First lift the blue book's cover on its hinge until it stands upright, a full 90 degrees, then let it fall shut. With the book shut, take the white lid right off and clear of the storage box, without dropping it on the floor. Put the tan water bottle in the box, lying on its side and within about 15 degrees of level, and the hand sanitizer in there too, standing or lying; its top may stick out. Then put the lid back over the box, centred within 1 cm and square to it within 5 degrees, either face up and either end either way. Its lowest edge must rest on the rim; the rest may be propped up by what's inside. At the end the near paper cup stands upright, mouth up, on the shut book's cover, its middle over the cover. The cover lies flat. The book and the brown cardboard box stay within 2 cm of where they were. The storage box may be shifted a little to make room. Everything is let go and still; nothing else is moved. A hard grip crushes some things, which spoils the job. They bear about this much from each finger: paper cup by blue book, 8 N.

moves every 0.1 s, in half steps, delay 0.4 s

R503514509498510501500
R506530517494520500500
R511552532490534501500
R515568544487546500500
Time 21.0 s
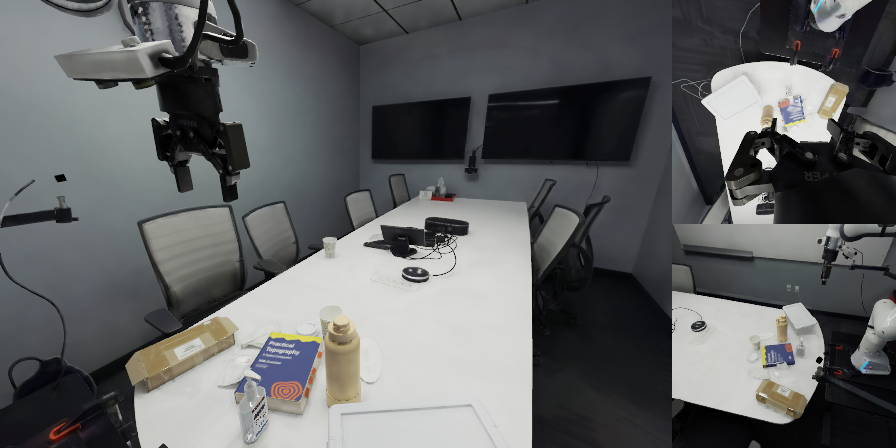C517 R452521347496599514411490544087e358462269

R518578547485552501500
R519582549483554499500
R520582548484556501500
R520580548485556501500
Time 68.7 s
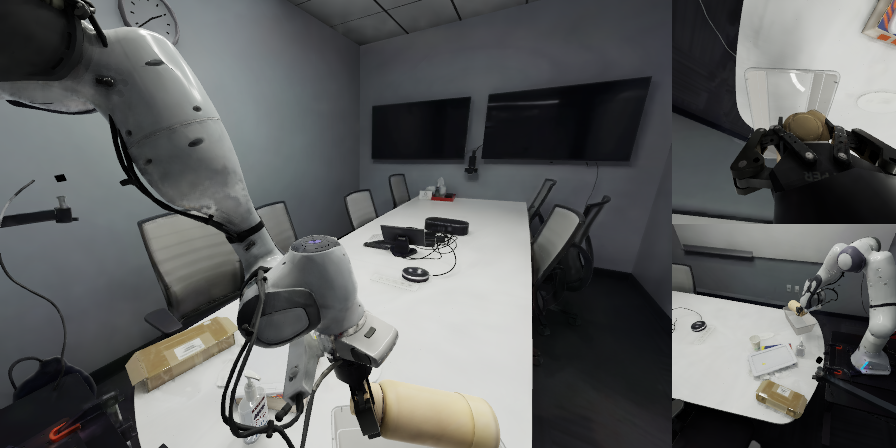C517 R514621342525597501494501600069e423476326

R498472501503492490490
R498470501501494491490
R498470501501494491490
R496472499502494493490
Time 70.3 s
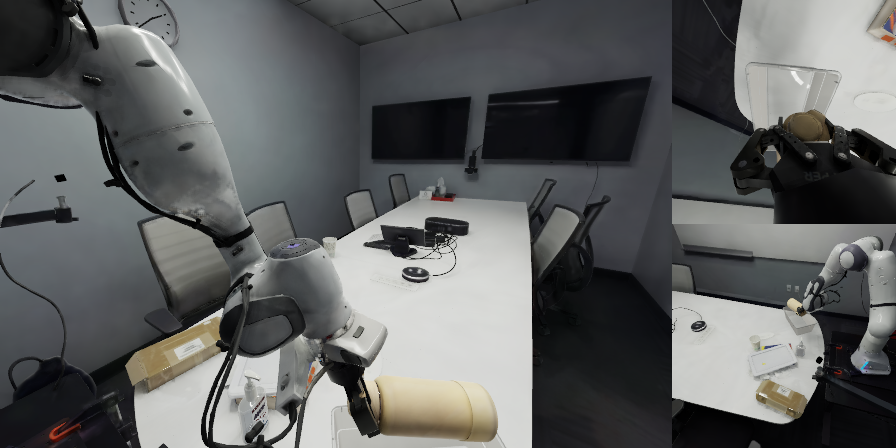C517 R513620342533594504488500599069e423475324

R503506501
R505526503499500498490
R507546502500500494490
R511572502501500489490
R513592502502500487490
R513586502501502489490
R516592503501502491490
R518592504502502493490
R522576507503504495490
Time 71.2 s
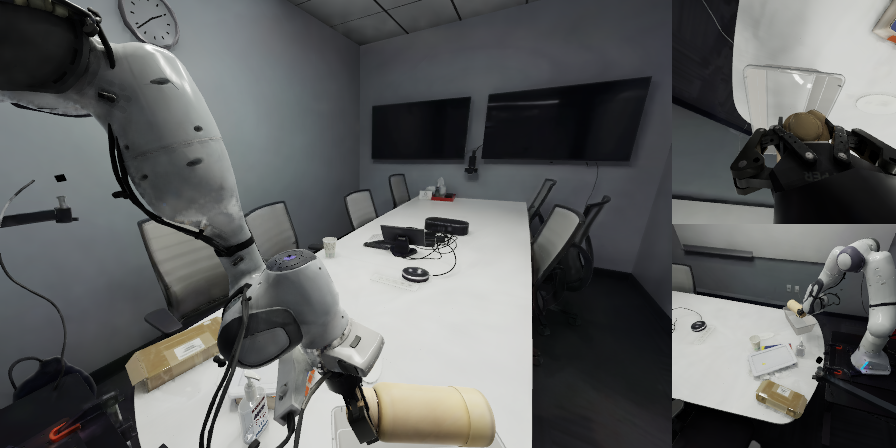C517 R512625342534594504488500599069e426478326

R521580506503504495490
R520578504503504495490
R518574504503504495490
R516556505503506497490
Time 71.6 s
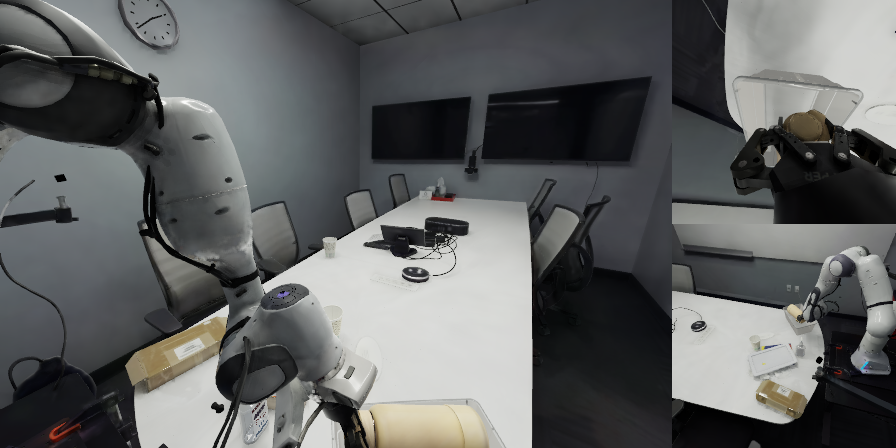C517 R512638341536593504486501599069e434488328

R512548504503506501490
R508540506503504508490
R506536504501504510490
R501536502500504513490
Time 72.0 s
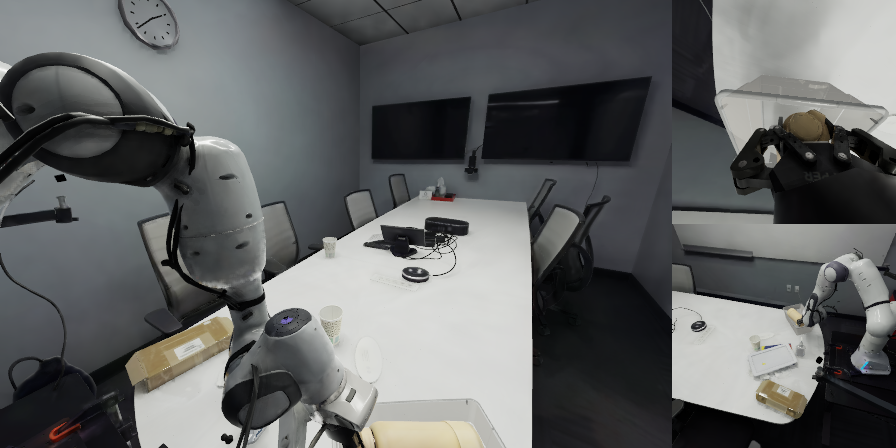C517 R512649341536593503486502599069e439497330

R496538499500504513490
R491540499499504515490
R487544500499504517490
R485544501498504520490
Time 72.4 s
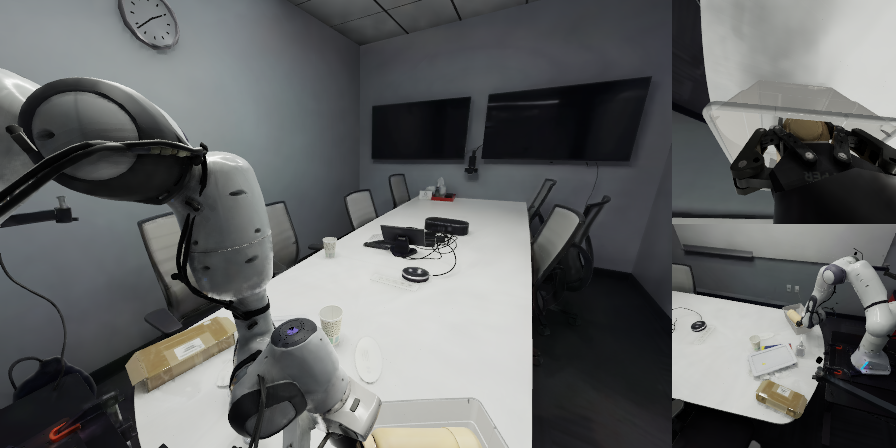C517 R513653342535594504486501599069e441501329

R485546501498504520490
R484544501498504520490
R484540501499504515490
R486536503498504513490
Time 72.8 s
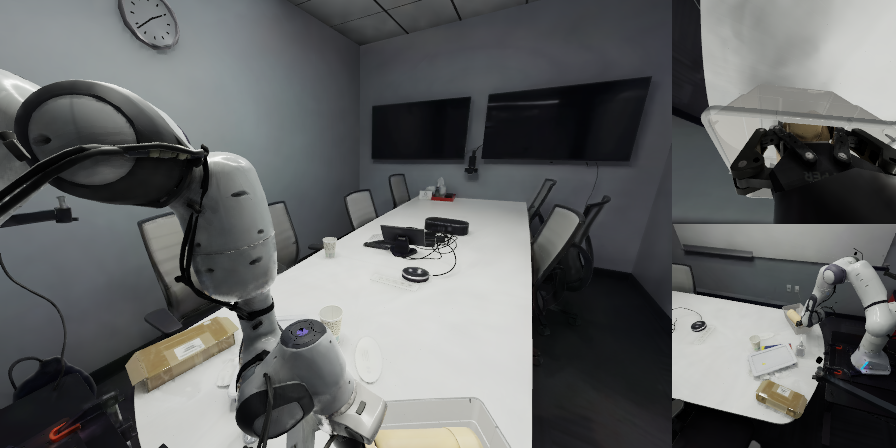C517 R513655342531595504486500599069e442501328

R486534503498504511490
R486532503499504509490
R486530503498502507490
R488526502498502507490
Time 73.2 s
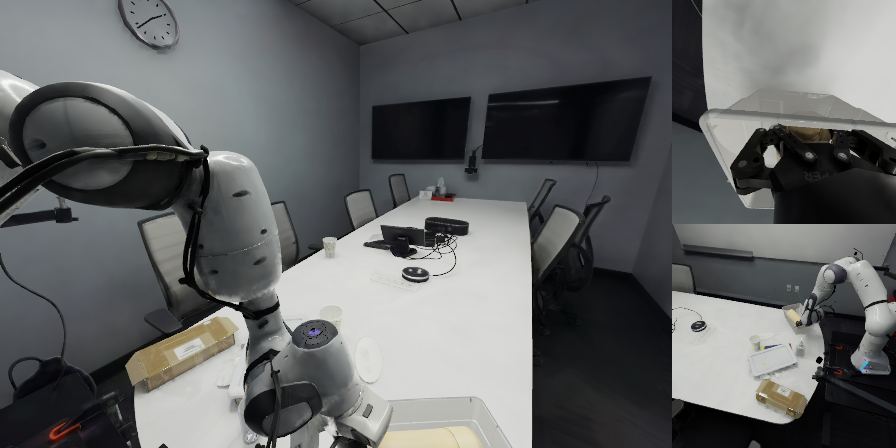C517 R513657341526597503487500599069e443502327

R491520503
R491514503
R490510501
R490506501
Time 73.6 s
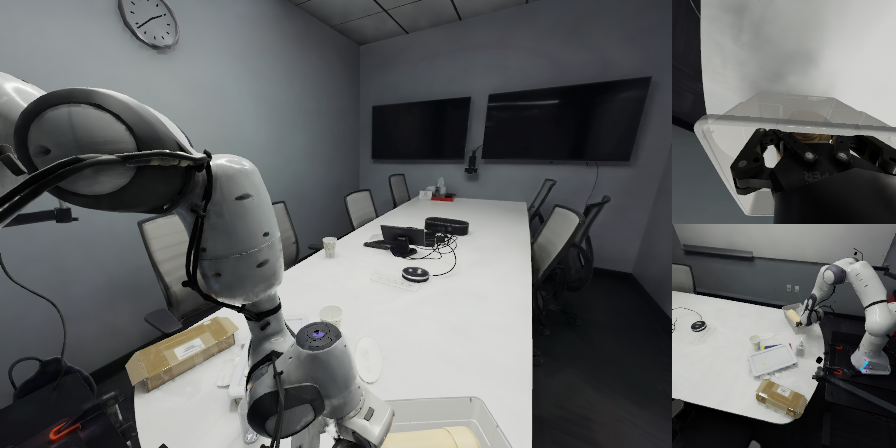C517 R512659341524597503488500599069e443503327

R492504501
R492502501
R492500501
R492500501
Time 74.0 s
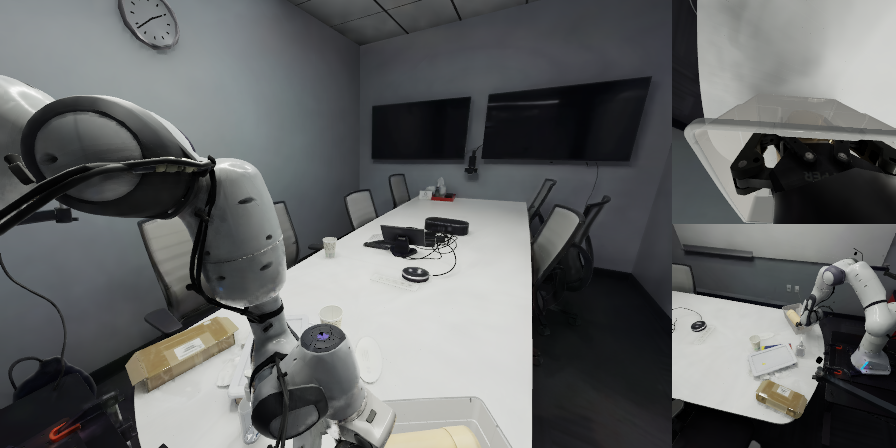C517 R512660342522598502489500599069e444504327

R493500498
R493498498
R495498497
R495498497
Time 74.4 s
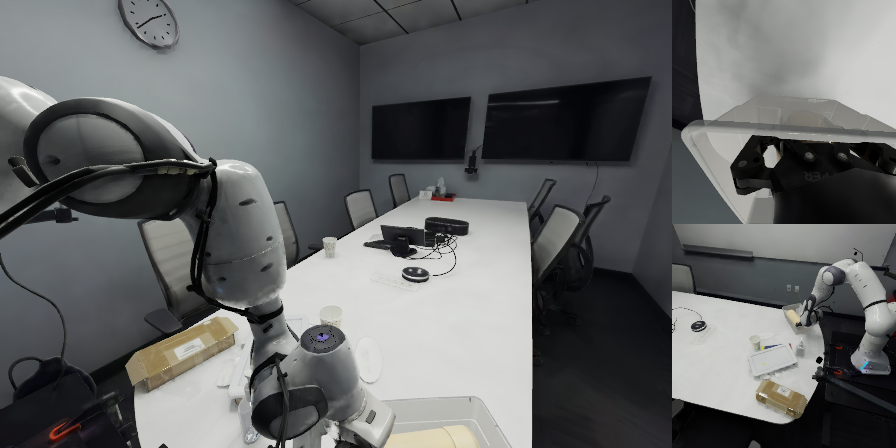C517 R512661342522598502489500599069e444505327

R497498497
R496498495
R496496495
R498496494
R499496496
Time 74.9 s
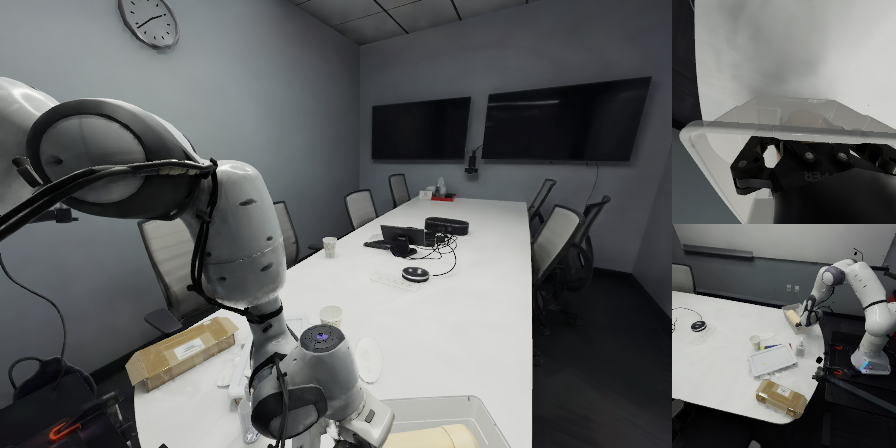C517 R512661342522598502488500599069e444505328

R499496496
R499496496500500500514
R499496496500500500511
R499496496500500500511
R503494497501500497506
R515488501
R520486502
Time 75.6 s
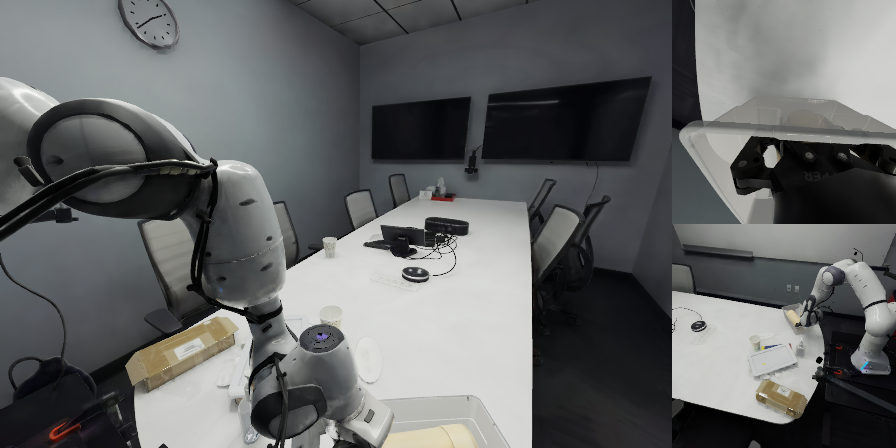C517 R511661342521598502488501599071e444505328

R520488502
R517490501
R513494500
R508498499
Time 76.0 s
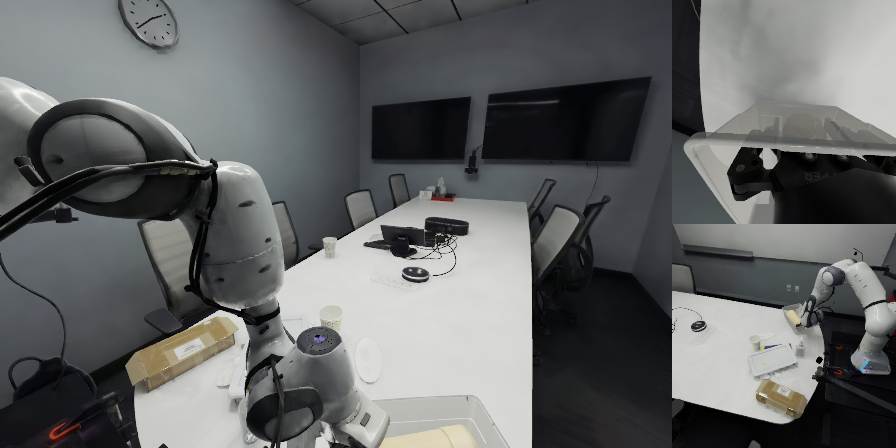C517 R509662341520598502488501599080e444504328

R504502499
R503474501
R501444502
R499398503
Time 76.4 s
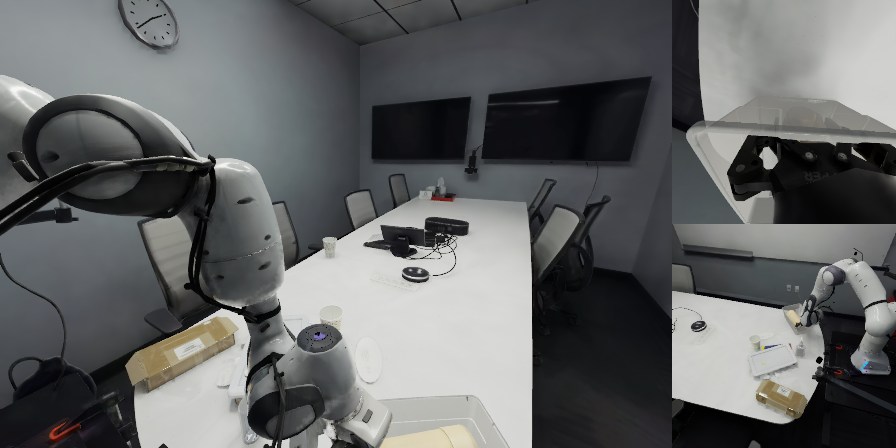C517 R511661342522598502488500599080e444504328

R491362499
R477352501496498508487
R463354504494496513487
R440396522486490522490
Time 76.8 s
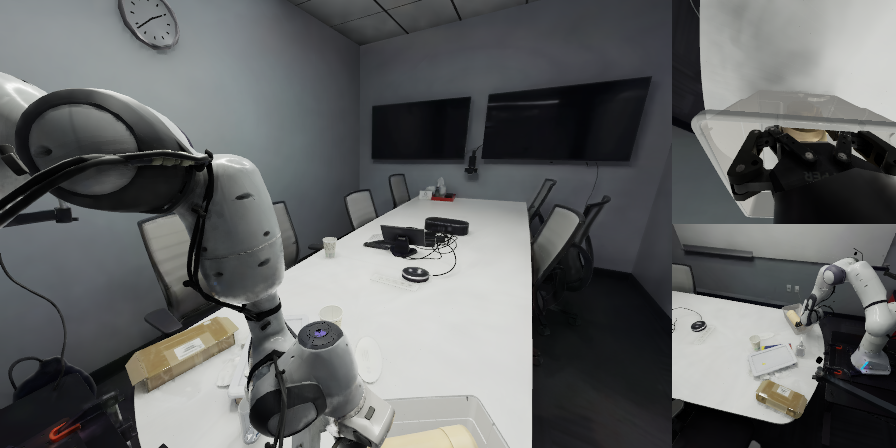C517 R513657342524597503488500599080e442501327

R423438541481482530500
R414474557474476536500
R416494562472474537500e463490559
R424500564470472537500
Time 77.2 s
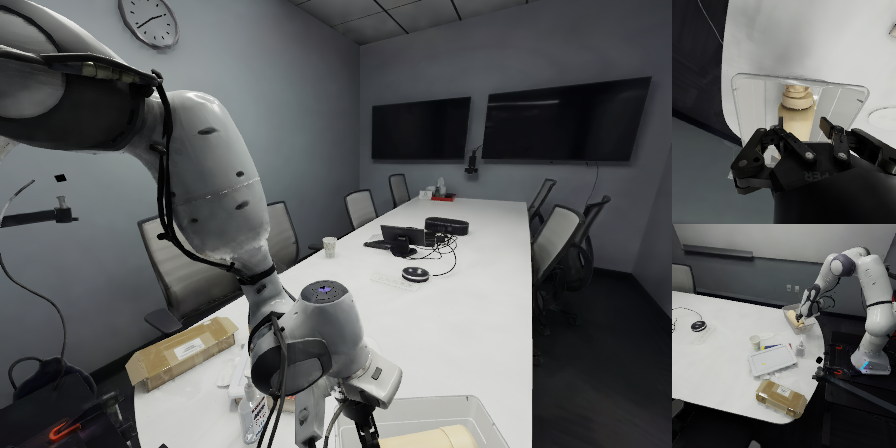C517 R514638343522597502485501599067e435488325

R435502564470472536500
R443500563470470536500
R447504562470468537500
R449510562470468537500
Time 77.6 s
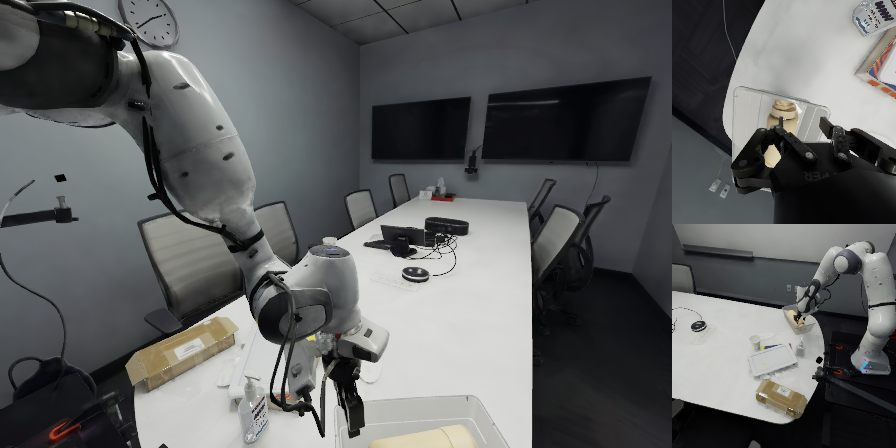C517 R502632351506600493472508596067e427480329

R449514568473466539500
R448518570473466539500
R447518575473466539500
R445518576471466539500
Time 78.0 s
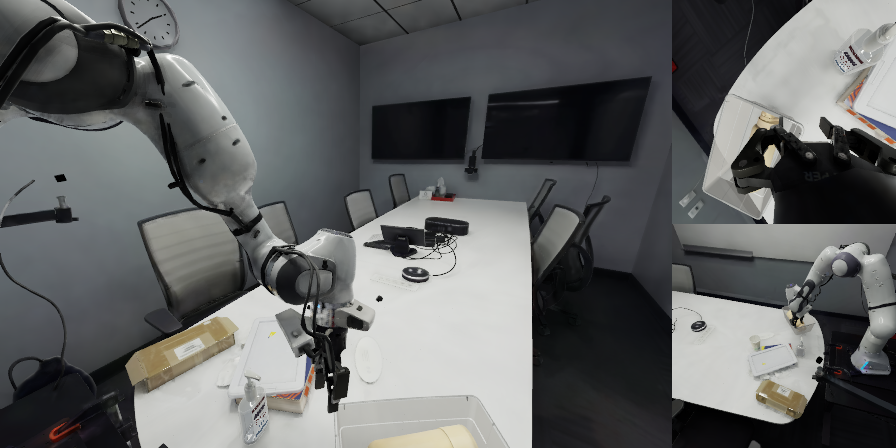C517 R491630359490597478457515589067e424481336

R446518577471464539500
R445518580474464541500
R445518582474466541500
R445518580474466541500
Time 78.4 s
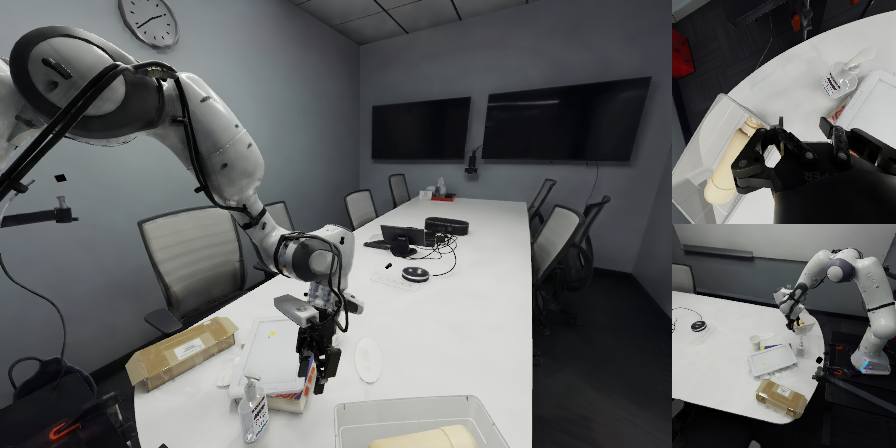C517 R481629368477590463441517578067e424487343

R447520579474466541500
R462522563481474530500
R467522558482478527500
R469518551484480527500
